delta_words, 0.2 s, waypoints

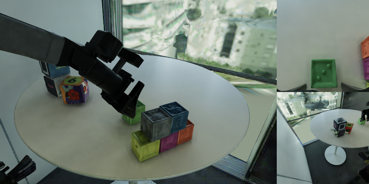R -35 326 468, 57 71 41, 58 0 -81, 74. Camera 374, 1 49 87, 100 -2 0

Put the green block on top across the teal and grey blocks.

R right 20 down 3 away 12 tipaway 1 tipright 2
